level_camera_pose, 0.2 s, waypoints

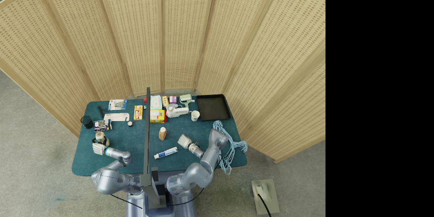R 156 1330 505, -2 100 0, -68 -1 74, 29, tips -11 96 125, -22 123 147, -25 79 87, -35 84 69, -49 88 54. L -508 1229 526, -20 31 93, -98 1 -21, 55, tips -13 78 140, -4 124 160, 12 71 99, 28 78 86, 43 81 74. Camera 1384, -1 84 54, 100 2 0
R539833376498600500432499574029t500500500i500500500m500500500r500500500l500500500 L373807381480531593402501479055t500500500i500500500m500500500r500500500l500500500

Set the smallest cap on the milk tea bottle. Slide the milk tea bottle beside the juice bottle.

R530827377498600500424499565026 L383805383495529595400500495009t500499501
